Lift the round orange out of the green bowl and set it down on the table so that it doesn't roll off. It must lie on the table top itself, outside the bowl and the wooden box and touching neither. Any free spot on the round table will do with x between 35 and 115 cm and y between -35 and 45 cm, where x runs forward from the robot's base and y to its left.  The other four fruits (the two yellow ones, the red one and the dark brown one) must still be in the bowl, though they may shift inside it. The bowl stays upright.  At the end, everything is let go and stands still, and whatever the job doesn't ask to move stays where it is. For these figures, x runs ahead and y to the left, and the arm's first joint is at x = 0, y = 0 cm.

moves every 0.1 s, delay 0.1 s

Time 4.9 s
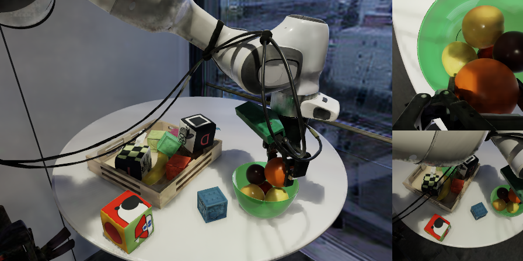C530 R548602375500600500471500596069e440497340

R499501499500500500460
R500501499500500500460
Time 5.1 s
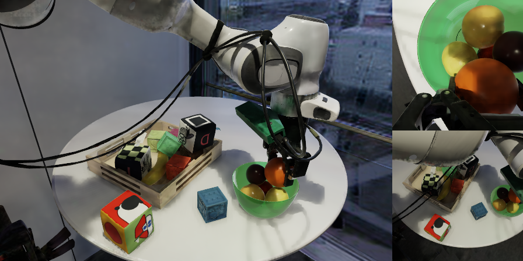C530 R548602375500600500471500596068e440497340

R500494500500500500460
R500486501
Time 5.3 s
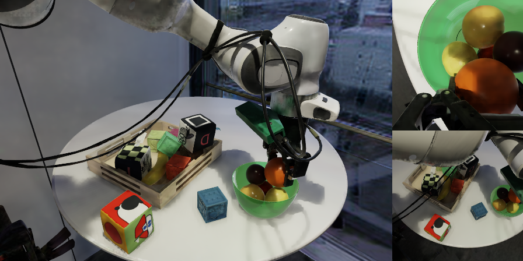C530 R548602375500600500471500596068e440497340

R499473504
R498466507
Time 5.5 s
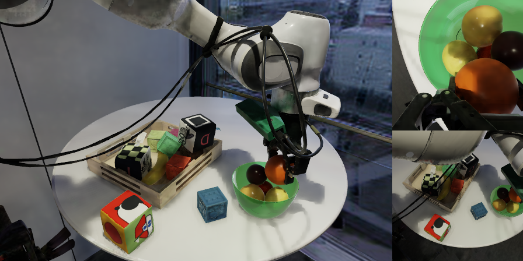C530 R548597376500600500471500596068e439495340

R498471514
R498478518
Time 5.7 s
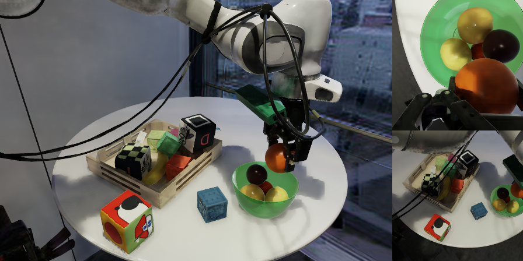C530 R548590378500600501471499596068e438493340

R500490512
R501497502
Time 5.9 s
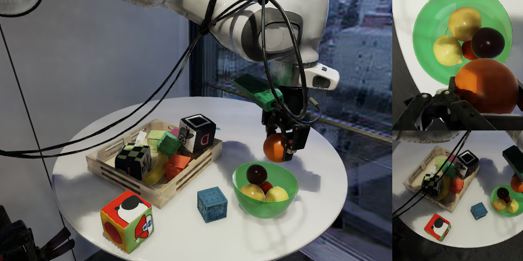C530 R547588382500600500470500596068e437493340

R503501497
hold
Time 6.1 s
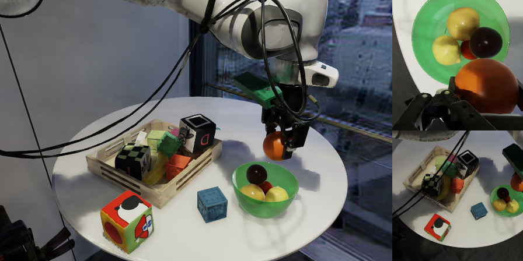C530 R547588381500600500471500596068e438493341

R501498502
hold
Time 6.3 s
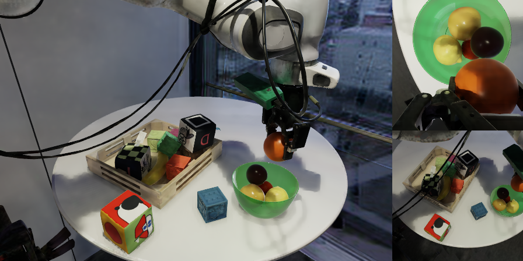C530 R547588381500600500471500596068e438494341

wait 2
R499499515501500499490
R497499530
